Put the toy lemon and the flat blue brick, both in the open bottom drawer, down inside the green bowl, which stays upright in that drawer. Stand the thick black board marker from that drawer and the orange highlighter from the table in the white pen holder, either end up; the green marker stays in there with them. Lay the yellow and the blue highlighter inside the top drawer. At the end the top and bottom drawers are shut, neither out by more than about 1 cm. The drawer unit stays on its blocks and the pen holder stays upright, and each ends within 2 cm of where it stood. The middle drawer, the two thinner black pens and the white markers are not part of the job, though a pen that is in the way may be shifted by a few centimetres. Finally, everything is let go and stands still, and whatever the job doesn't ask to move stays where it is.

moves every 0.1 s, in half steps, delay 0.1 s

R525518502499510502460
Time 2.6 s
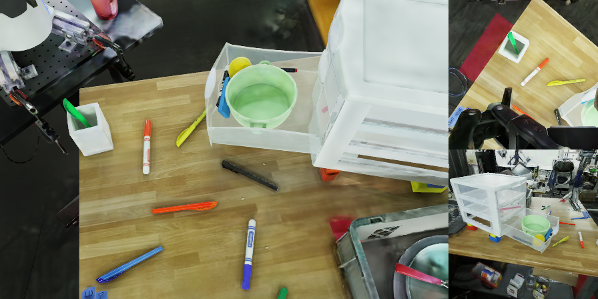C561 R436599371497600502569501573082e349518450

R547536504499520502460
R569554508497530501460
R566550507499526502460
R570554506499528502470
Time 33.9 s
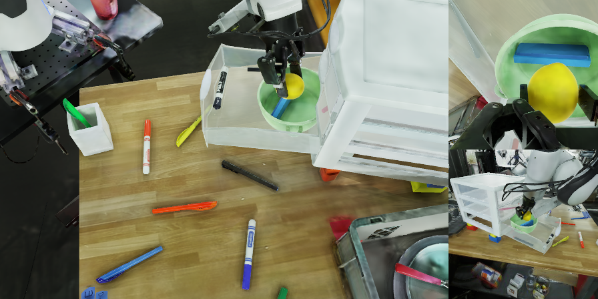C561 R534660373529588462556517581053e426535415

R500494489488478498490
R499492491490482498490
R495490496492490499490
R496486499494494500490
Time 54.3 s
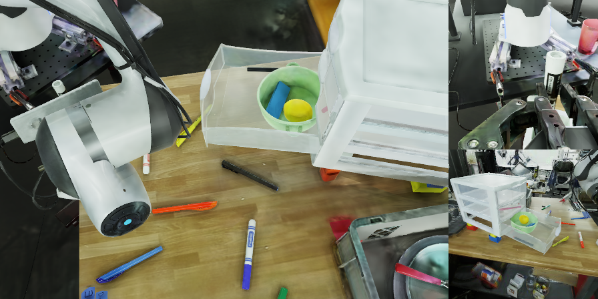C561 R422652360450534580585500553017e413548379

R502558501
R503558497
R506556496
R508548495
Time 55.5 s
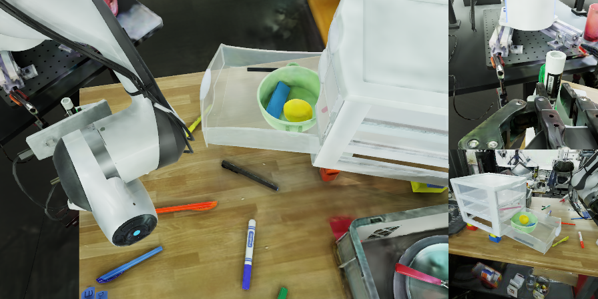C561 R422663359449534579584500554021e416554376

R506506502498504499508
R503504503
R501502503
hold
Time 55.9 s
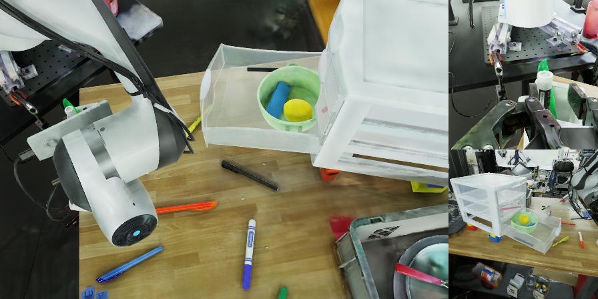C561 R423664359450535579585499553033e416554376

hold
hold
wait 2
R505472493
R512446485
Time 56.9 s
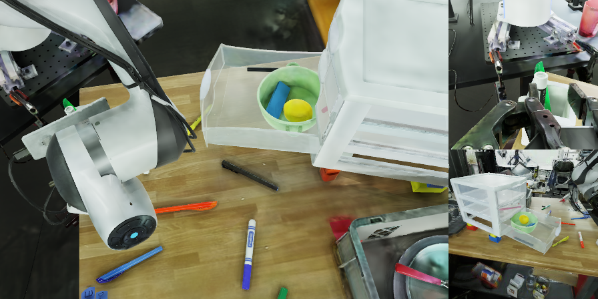C561 R426658354452540578585497553033e415551377

R518454443485470452500
R517476447484468450500
R516492457482468449500
R513502464482468451500
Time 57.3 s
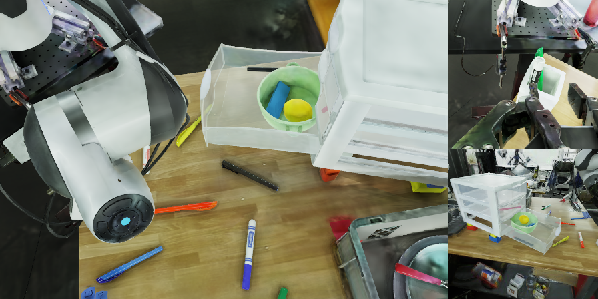C561 R432652344456558569576483563033e411544380

R514508473482468451500
R514512478480468450500
R515516482480468450500
R517518487477468451500
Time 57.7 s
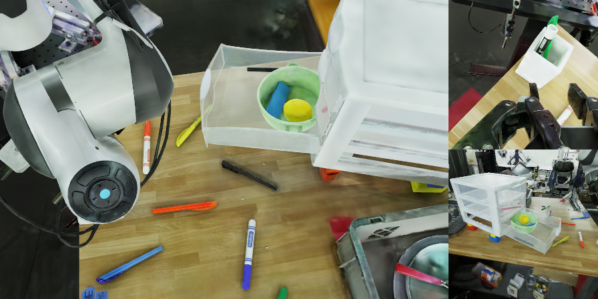C561 R437656337466576556561472574033e406537384

R520520490477468451500
R525522494478470450500
R529524498478470450500
R529524496476470449500
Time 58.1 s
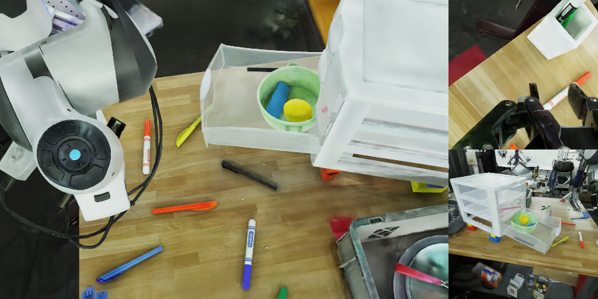C561 R442661332480589542544470584033e402532388

R532524494476470449500
R534522493475470451500
R537520492473470452500
R540518489473468452500
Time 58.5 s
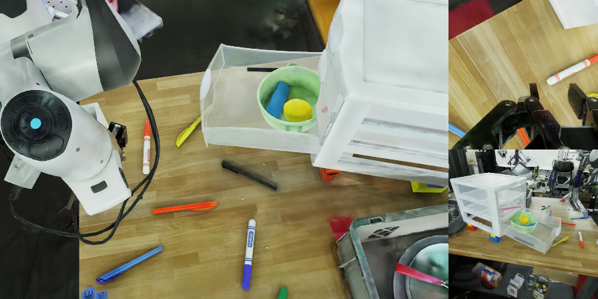C561 R448666329497595530530472591033e399529390

R543516486470468453500
R547514483469468455500
R545512482471470458500
R540510483473472463500
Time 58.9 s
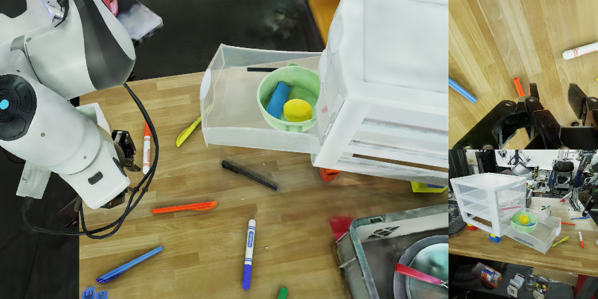C561 R456669324517597517514480597033e397528390

R535510485475474470500
R524510492481478481500
R521510495485480484500
R523510495486482485500
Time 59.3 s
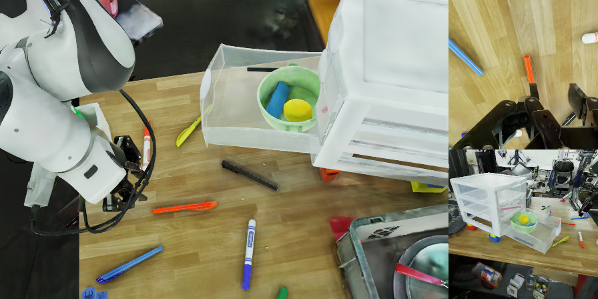C561 R460671321531595509505489599033e395529388

R523508495486482485500
R521508495488482487500
R519508494488484487500
R522508493488484487500
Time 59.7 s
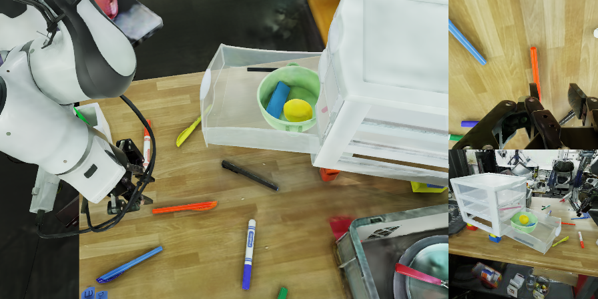C561 R463672320537593506501493600033e394530385

R522508493488484487500
R518506496490486492500
R516504497491488495500
R513500498492488497500
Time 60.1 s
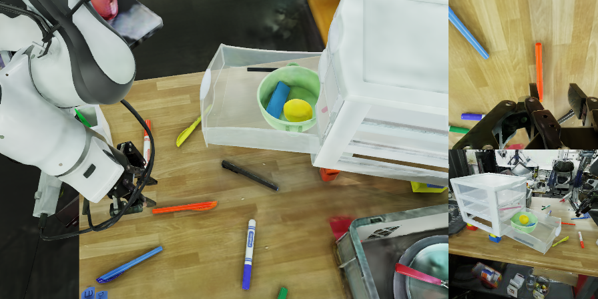C561 R464673319541591504498497600033e393531383

R513498498492490497500
R513498498494490498500
R511498500494490498500
R511500500497492497500
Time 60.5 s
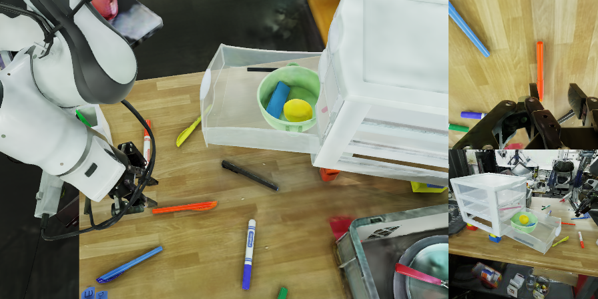C561 R465673319541591503496498600033e393532383

R507500498497494497500
R503500497
hold
hold
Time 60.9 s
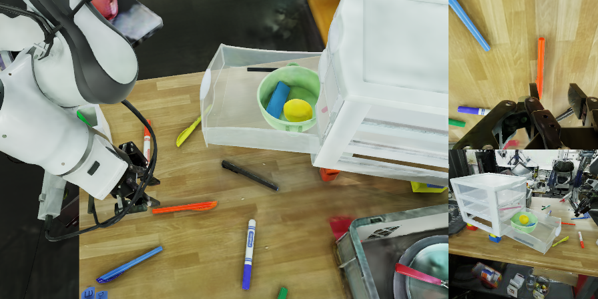C561 R466673319542591503493500600033e392532383

hold
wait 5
R501508498501498485500
R501514496503496469500
R498542493503496467500
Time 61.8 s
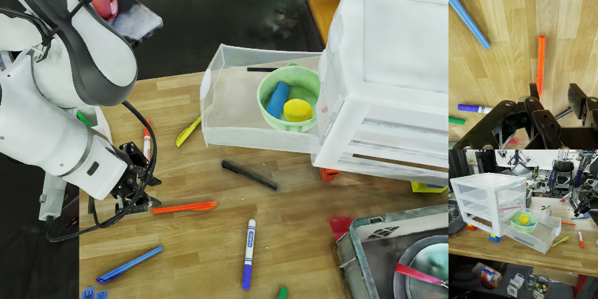C561 R467673319546589503493500600033e391533381

R491568488504496472500
R497580490502496482500
R508580495502496488500
R516564497500498494500
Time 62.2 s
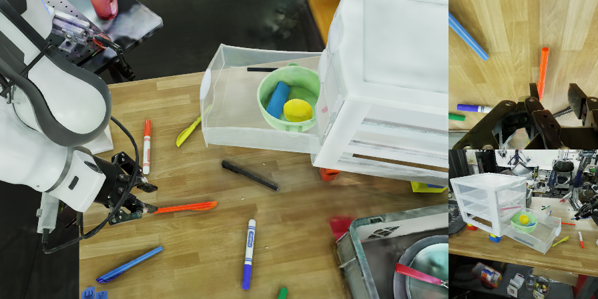C561 R464680318557582505491500600033e384539373

R518546498
R514530497
R510524497
R505522498
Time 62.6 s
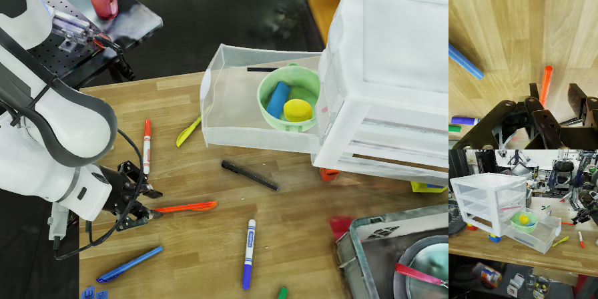C561 R466688318558581506491499600033e383546367

R503524499
R502520501
R500514500
R501508498
